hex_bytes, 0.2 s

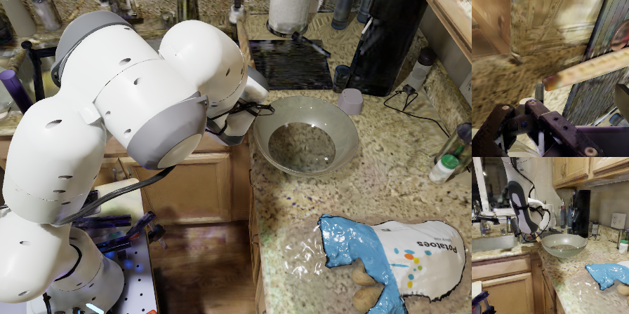R 15 753 811, 24 77 59, -20 -56 81, 73. Camera 863, 0 80 60, 100 0 0

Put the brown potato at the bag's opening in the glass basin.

7187497458E074277B2AB
